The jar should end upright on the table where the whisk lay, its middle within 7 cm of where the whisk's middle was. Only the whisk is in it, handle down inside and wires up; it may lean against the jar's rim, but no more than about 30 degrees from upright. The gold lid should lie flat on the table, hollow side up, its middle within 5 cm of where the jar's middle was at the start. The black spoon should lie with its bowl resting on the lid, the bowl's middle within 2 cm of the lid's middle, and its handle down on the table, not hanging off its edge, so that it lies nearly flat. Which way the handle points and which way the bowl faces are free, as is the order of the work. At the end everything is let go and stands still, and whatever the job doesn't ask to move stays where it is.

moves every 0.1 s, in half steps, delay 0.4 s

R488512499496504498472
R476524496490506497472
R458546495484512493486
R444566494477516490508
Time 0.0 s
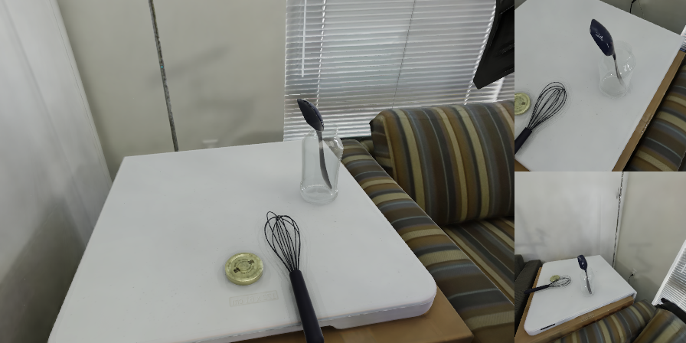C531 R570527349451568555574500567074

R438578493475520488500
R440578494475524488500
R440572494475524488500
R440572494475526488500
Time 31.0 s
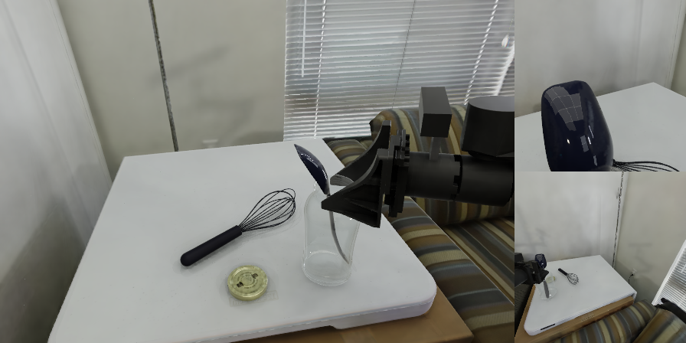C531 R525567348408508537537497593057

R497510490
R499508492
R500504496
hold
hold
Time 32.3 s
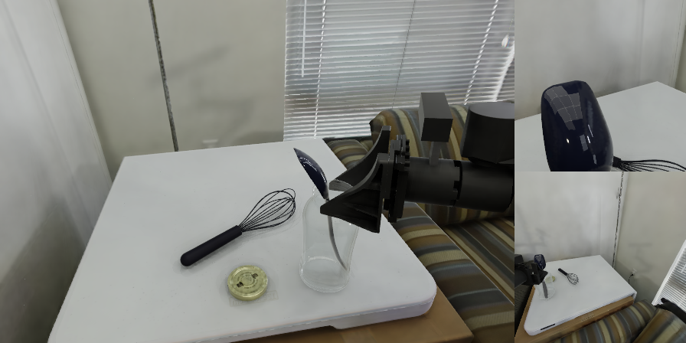C531 R524567347407506536536500593066

R508502497
R512498495
R531490488
R549482482
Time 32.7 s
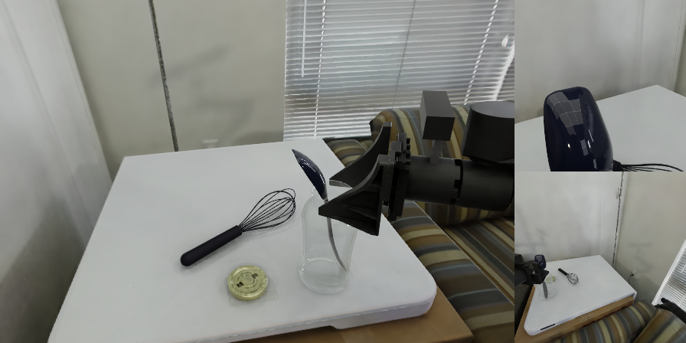C531 R524567347407506536537500593075

R566470475502502502500
R574466471502504502500
R558474480
R548486469498512502500
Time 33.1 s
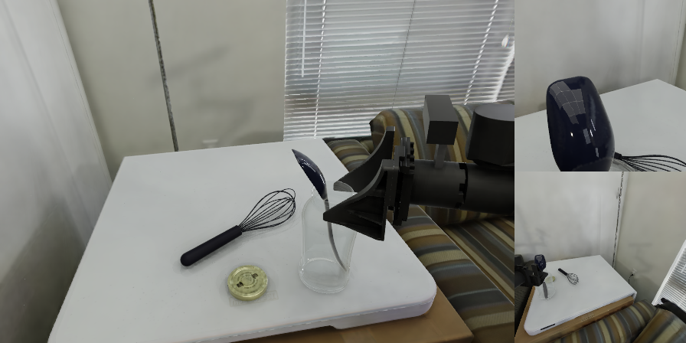C531 R527569345407509536537500593075

R547500455494520500500
R539502465494520500500
R519504463494524502500
R505508460492530501500
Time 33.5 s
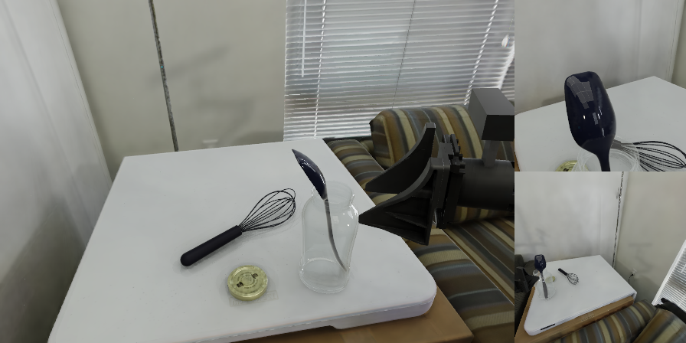C531 R536565340408509537538500593075

R490522449490532499500
R481528456492536499500
R489528483494534500500
R474530494494536500500
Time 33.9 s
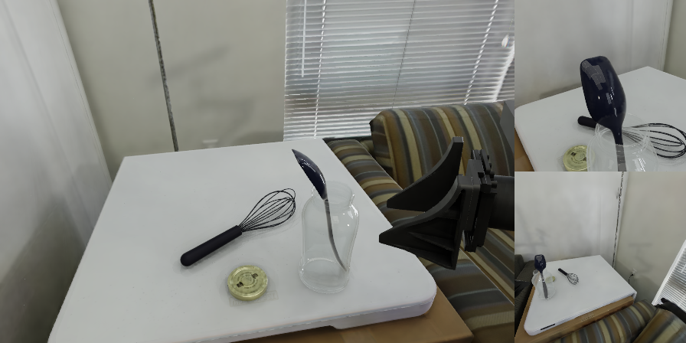C531 R540567331411512543544502590075

R458526497496538502500
R447530486496534502500
R448542492496536500500
R448548502498538500500
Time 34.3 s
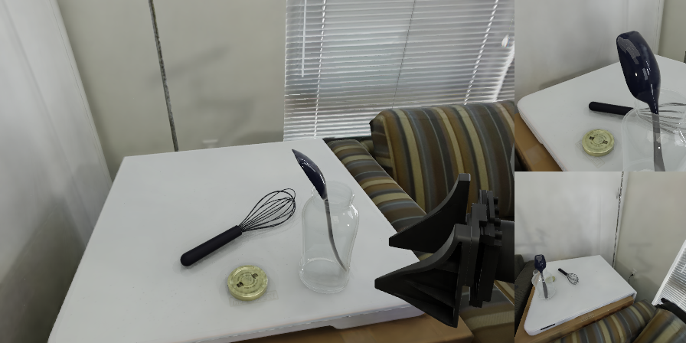C531 R536572320416517551552503585075

R444550504498538502500
R462534505498532502500
R463536513500532502500
R456542521502532504500
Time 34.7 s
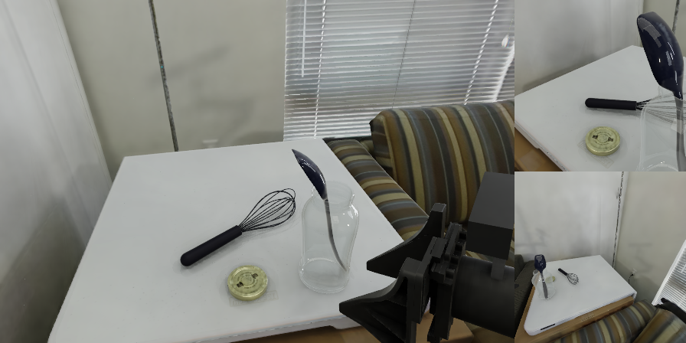C531 R528577316422518560561503579075

R446556522502534502500
R467544516502524500500
R472534520504522502500
R474530524504522502500
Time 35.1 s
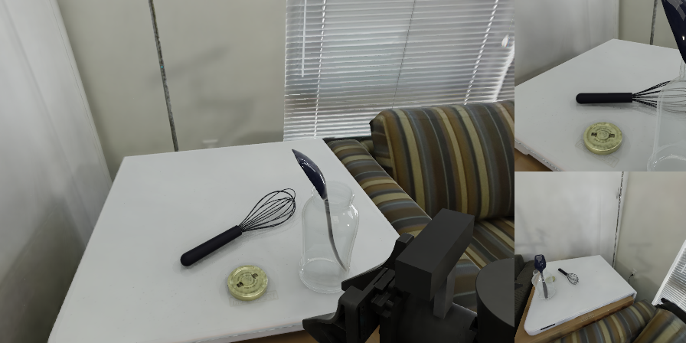C531 R518585316433519572574502568075

R472536524504520500500
R480536523504518500500
R484530521504516500500
R490526521502514500500
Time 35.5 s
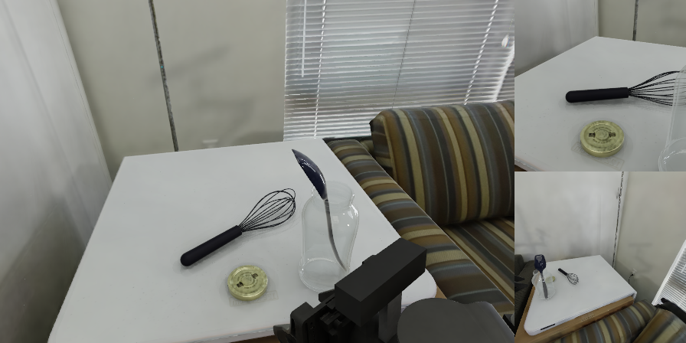C531 R511592318442517580581501559075

R493522520502512500500
R493522520502512500500
R493524520502510500500
R495524520502510498500
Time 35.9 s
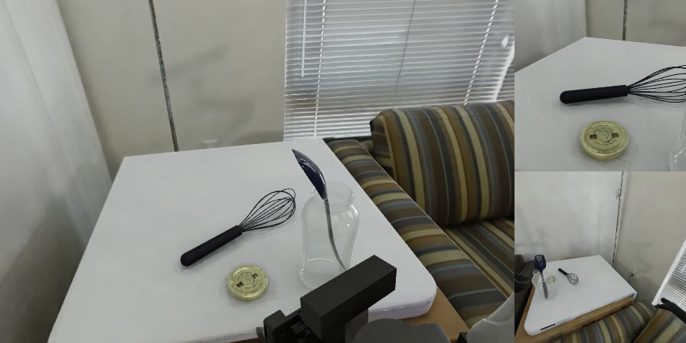C531 R507596320447515584585500553075

R495524520502510498500
R497518518502508498500
R501514516500506498500
R505514514
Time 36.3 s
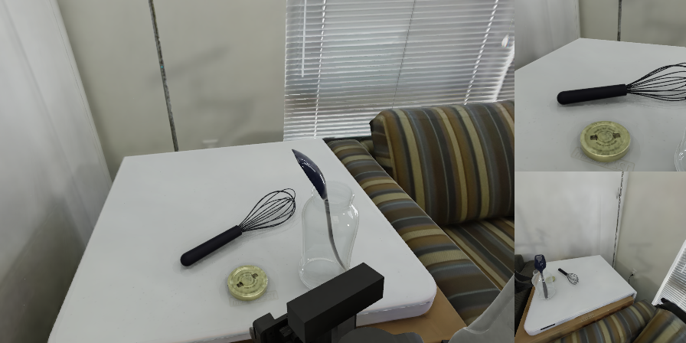C531 R505598321451514586587500550075

R503512514
R503510514
R503510514
R503510512
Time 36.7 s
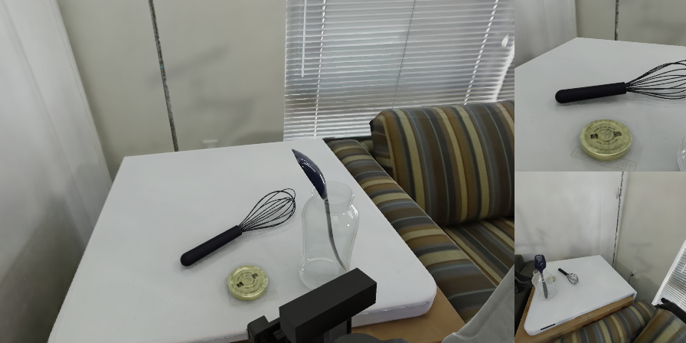C531 R504600321452514587588500548075

R503508508
R502504504
hold
hold
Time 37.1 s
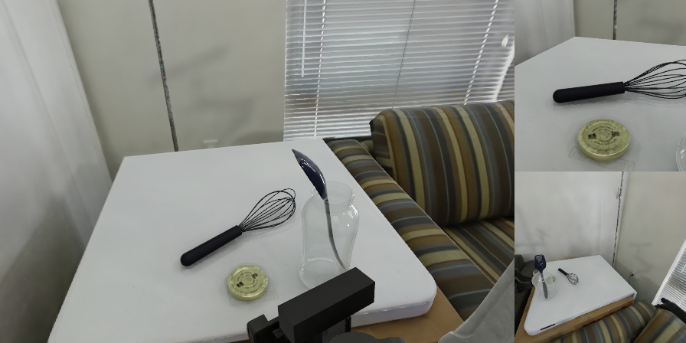C531 R504600322453514587588499547075

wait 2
R495504508
R491508513
R484516529
R477524540
R470522550
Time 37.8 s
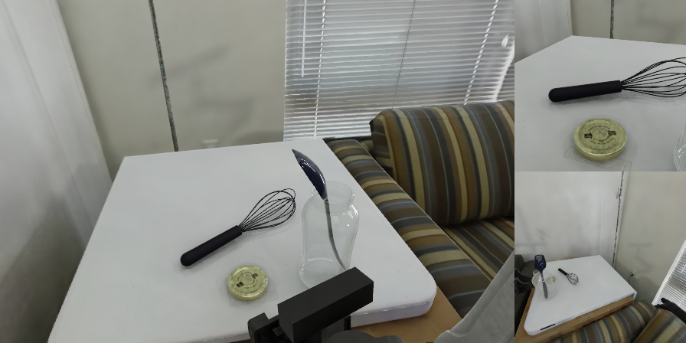C531 R505601323454514588589499546075

R466518552500494498500
R472510530502492498500
R472504524502490496500
R472502520500488494500
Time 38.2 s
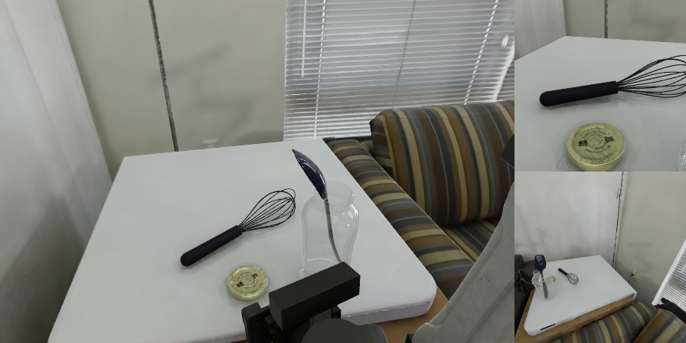C531 R503604329457514589590501543075

R470500520500490496500
R477498518500490498500
R481502513500492496500
R483506509500490494500
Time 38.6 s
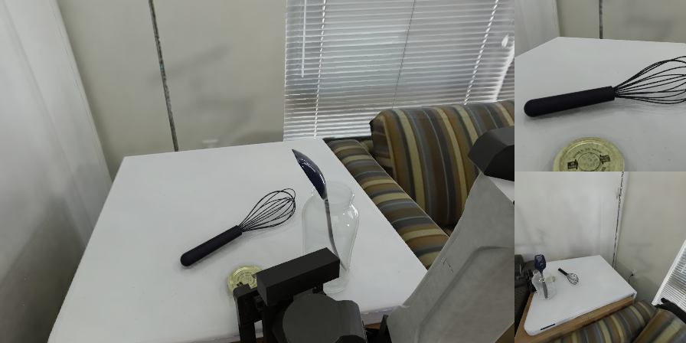C531 R500606337459513590591501542075

R483504509500492496500
R483502511502492496500
R483500509502492496500
R485502507500492496500
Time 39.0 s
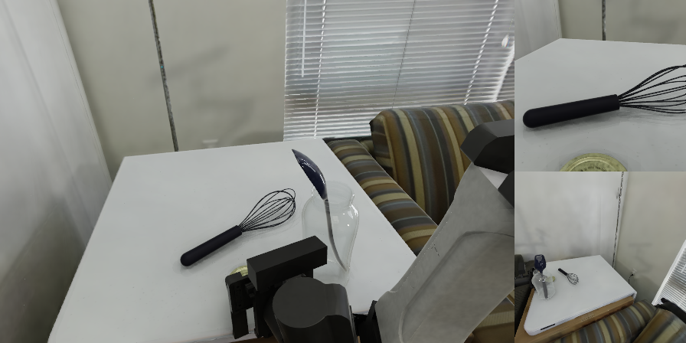C531 R497605341458513590591501542075

R486502505500492496500
R488500503500492496500
R490502499500492496500
R492502495500492496500
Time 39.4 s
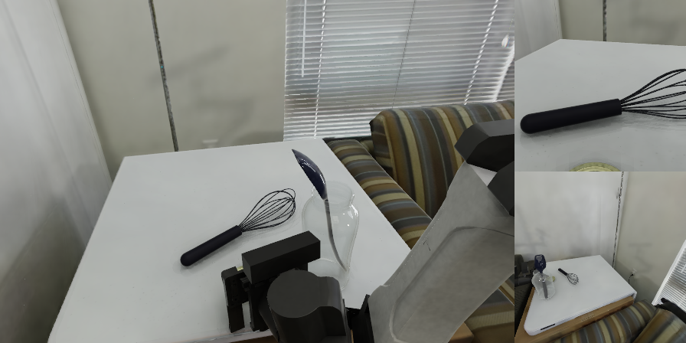C531 R496605343458513590590501543075

R490502493500492496500
R492502493500494496500
R492502495500494498500
R492500495502494498500
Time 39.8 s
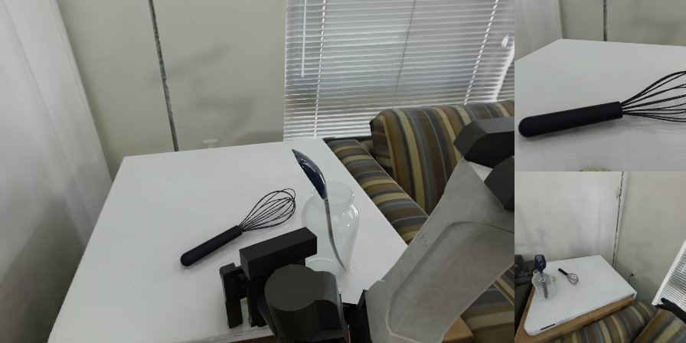C531 R495605344457514589590501543075

R494500496
R496500498
hold
hold
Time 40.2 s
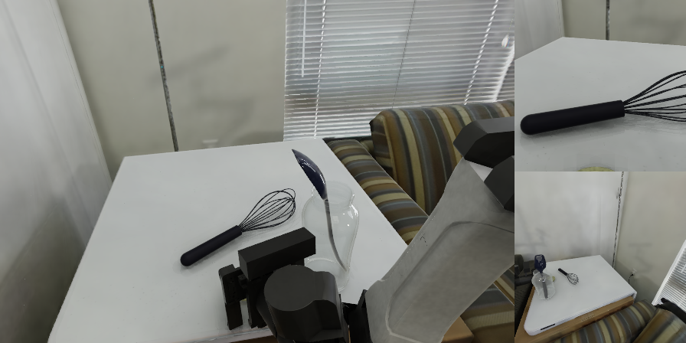C531 R495605344456514589590500544075

hold
hold
hold
hold
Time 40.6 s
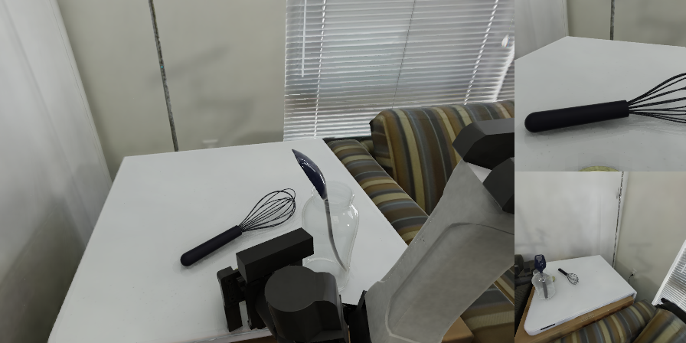C531 R494606344455514588589498546075

R500500500500500500495
R500500498500500500495
R500500498500500500495
R500500500500500500495
R500500500500500500495
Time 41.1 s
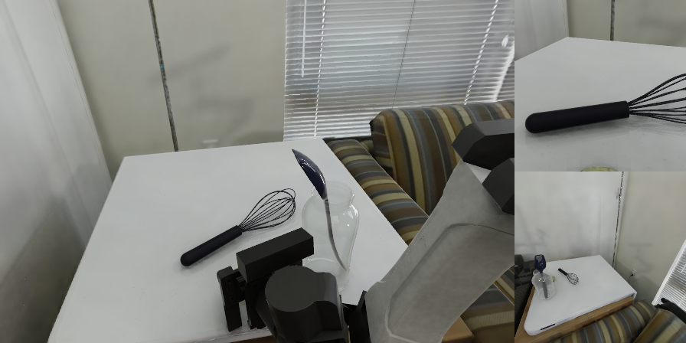C531 R494606344455514588589499546072

R500500500500500500495
R500500500500500500495
R500500500500500500495
R500500500500500500507
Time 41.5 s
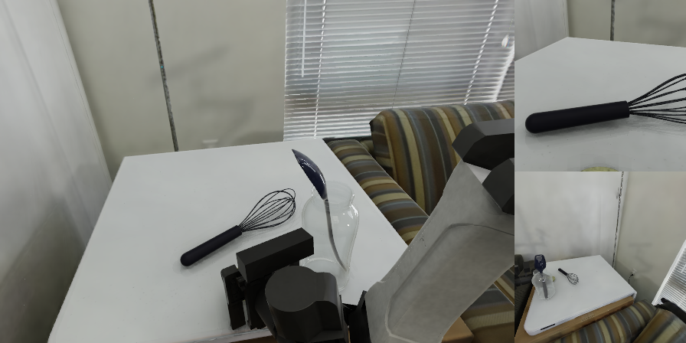C531 R494606344455514588589499546064

hold
hold
hold
R498490500
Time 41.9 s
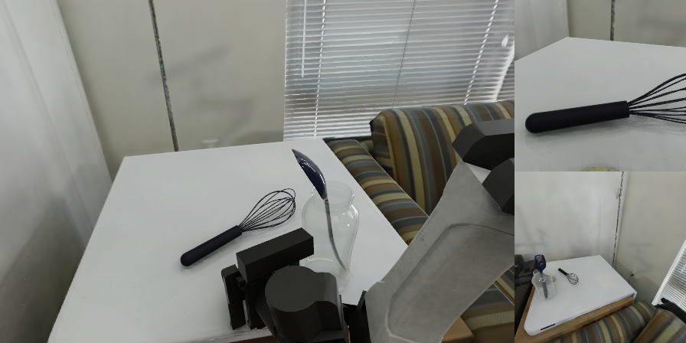C531 R494606344455514588589499546063

R496478500
R480448499498500502500
R464416497
R442378498493500508500
R420342496493498516500
R424348496494498526500
R442370496498498530500
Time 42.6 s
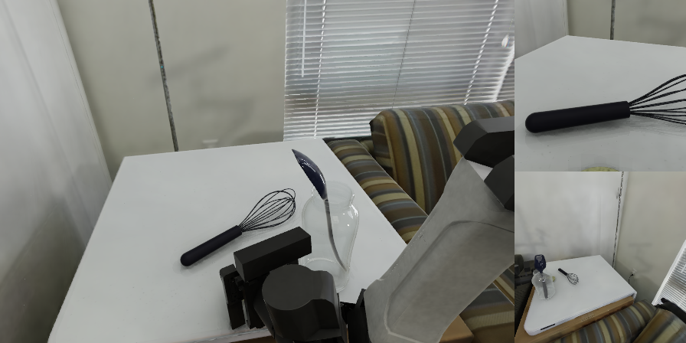C531 R494605344455515588589498546063

R448372494494498524500
R444370496491498513500
R432334501486496521500
R438334503492498531500
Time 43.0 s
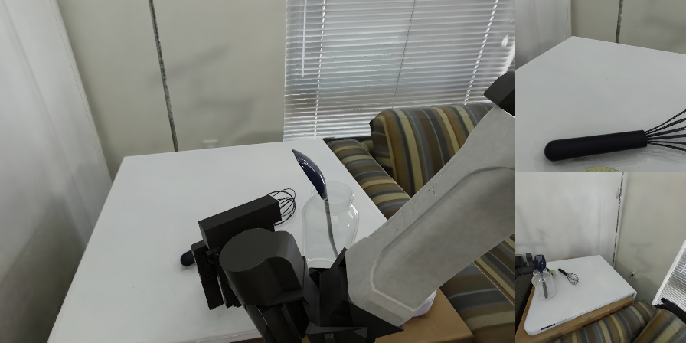C531 R487596345456520588589493546063

R456356501496498534500
R464362505492498527500
R473366518483498519500
R470340530478498524500
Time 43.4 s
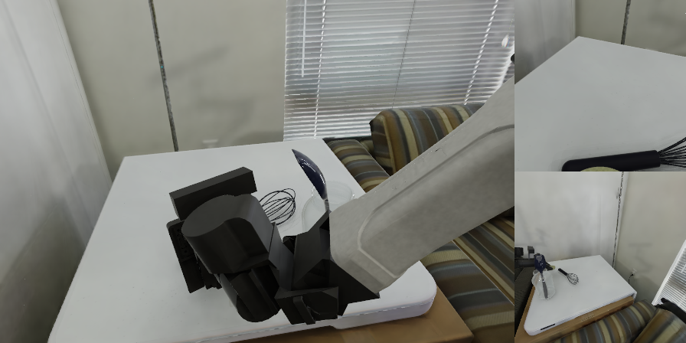C531 R480586345456526586588495547063

R474344530484502533500
R489334541479504539500
R505338544471502534500
R522350556463502537500
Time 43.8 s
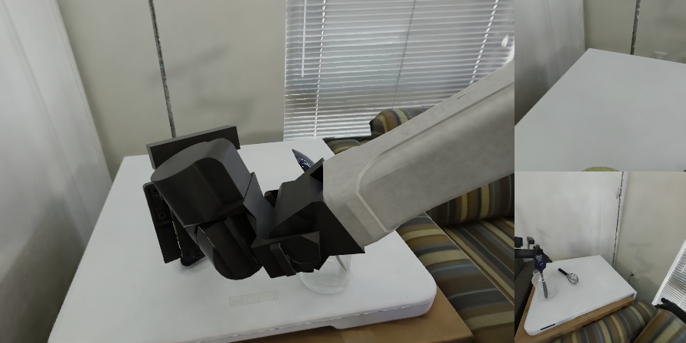C531 R475575345454530584588499548063

R515368545473504538500
R525370548469504538500
R537392543463504533500
R545402539457504535500
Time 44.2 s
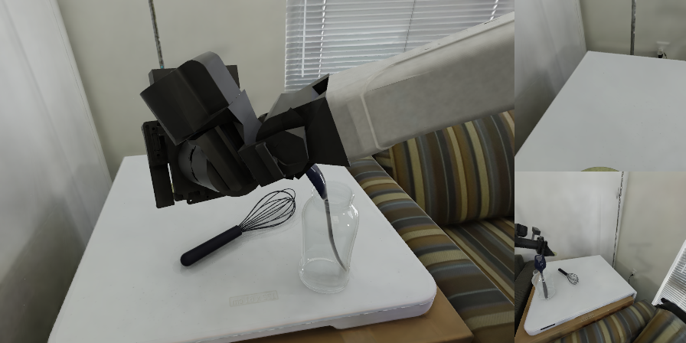C531 R475562351454539580588510546063

R532404530469506536500
R538408535469508536500
R548418534463510533500
R537426517470506528500
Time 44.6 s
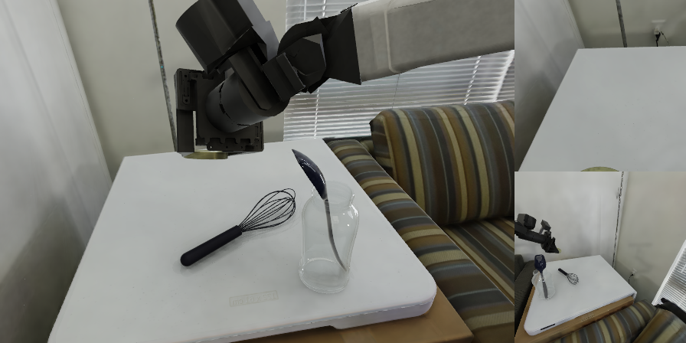C531 R481555361455549574589524538063

R540436523468510530500
R550446528464512527500
R560454528458514529500
R566460535456518529500
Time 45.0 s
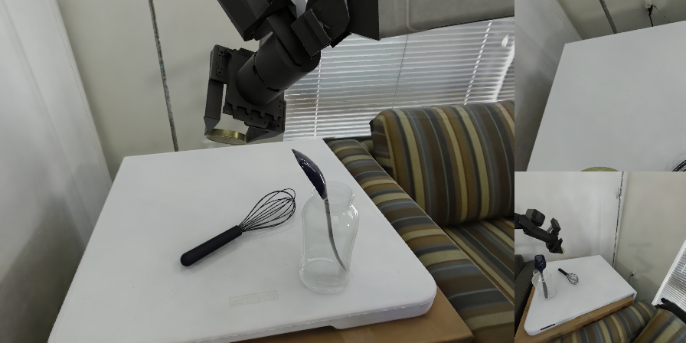C531 R489552369454558567588539527063

R566470533454520529500
R560482525452520527500
R555494514452520525500
R551500512452520523500
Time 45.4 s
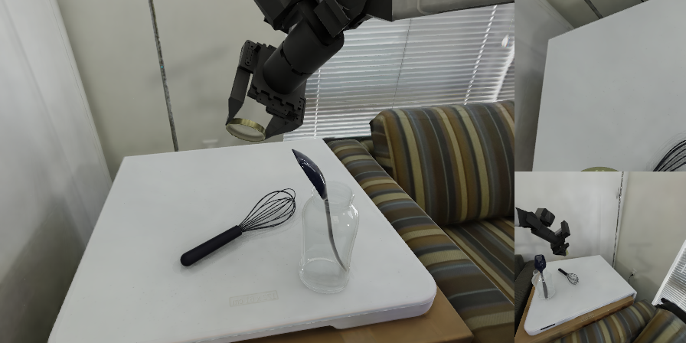C531 R497552376454566559586549511063

R549512510450522522500
R547520514450522520500
R545534511449524518500
R543550511447526516500
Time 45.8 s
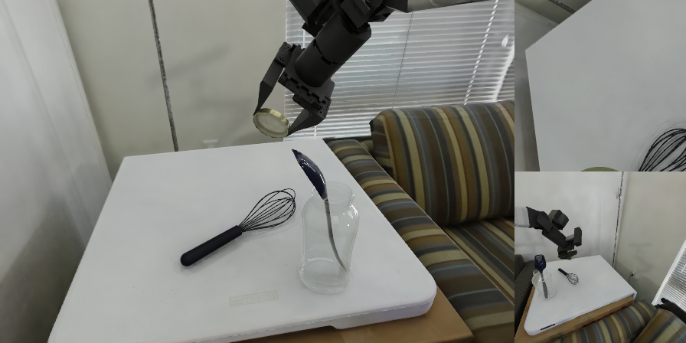C531 R507554384454574549581558489063

R537564511447526514500
R535574509445526512500
R534572506445528512500
R531566508447528514500
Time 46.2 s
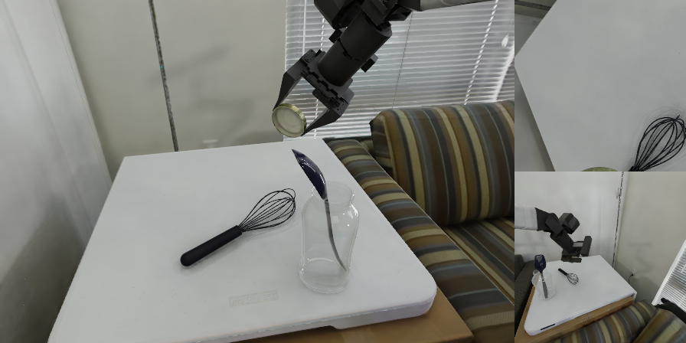C531 R515555389451578538572561467063

R527556510449530514500
R525556510449530514500
R521558510449530514500
R517554511451532514500
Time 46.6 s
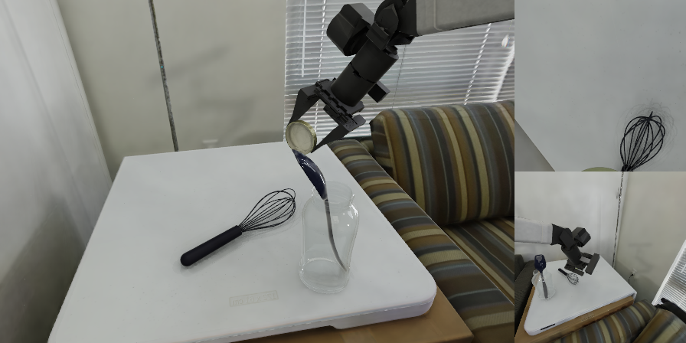C531 R520565392451583526564555446063

R515550513451532514500
R511546513451532514500
R509546513453532515500
R507542511457530513500
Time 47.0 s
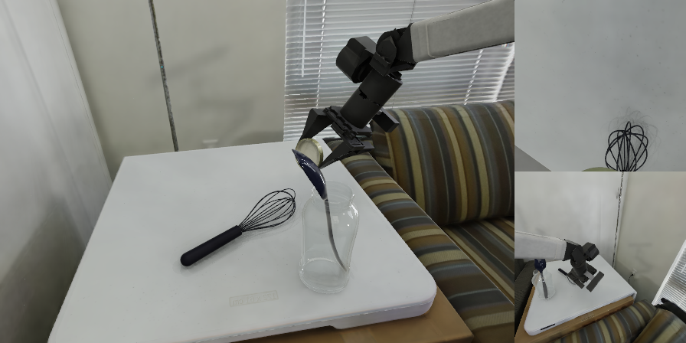C531 R525577395449585512550541423063

R505532508465526509500
R501522508471522508500
R499514508475518508500
R499510510479516509500
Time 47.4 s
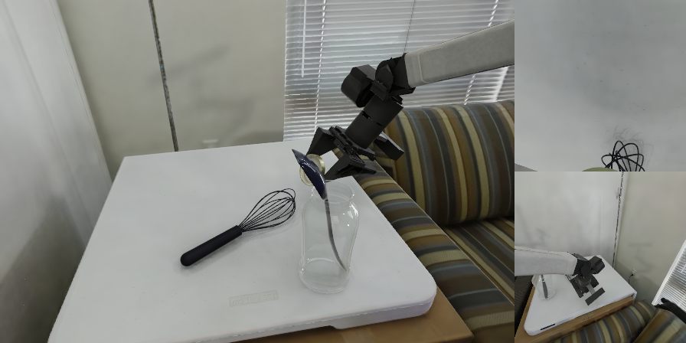C531 R528588397445583501535524409063

R503512508481516507500
R505514508482514505500
R506510506486512503500
R506514504486510503500
